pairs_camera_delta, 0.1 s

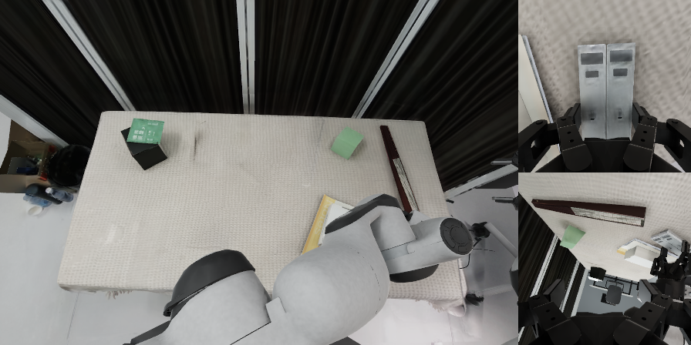R 606 21 710, -87 0 49, -7 99 -12, 85. L 363 237 820, -2 36 93, 83 52 -19, 56. Camera 863, 2 -36 -93

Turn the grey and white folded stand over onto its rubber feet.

R: position x=-64 y=+2 z=-14 rotation rx=+2.1 ry=-3.8 rz=-0.2 grip=+1 | L: position x=-2 y=-10 z=-29 rotation rx=-0.3 ry=-0.3 rz=-0.1 grip=-40
